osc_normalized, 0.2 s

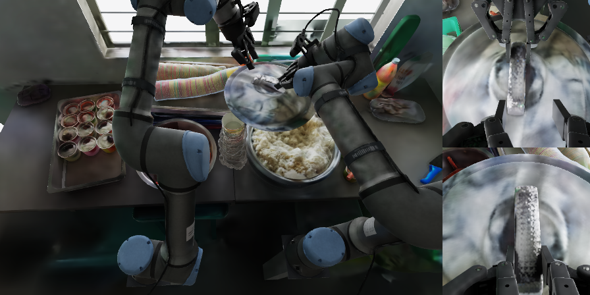R 538 -203 418, 22 53 -82, 92 -40 -1, 29. L 566 -99 494, -20 -54 -82, -94 35 0, 50. Camera -130 47 1081, 51 -3 -86, -4 -100 1

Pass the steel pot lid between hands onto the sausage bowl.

[-0.015, 0.054, 0.005, -0.001, -0.008, 0.052, 0.99, 0.000, 0.000, 0.000, 0.000, 0.000, 0.000, -0.14]
